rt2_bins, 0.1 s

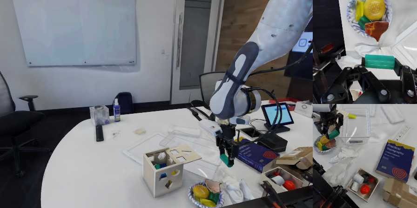R 381 123 173, -19 -5 -98, 98 -10 -18, 61. Camera -147 609 661, 90 -28 -35, -29 -96 3

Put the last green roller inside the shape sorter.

0 133 139 129 130 125 140 195
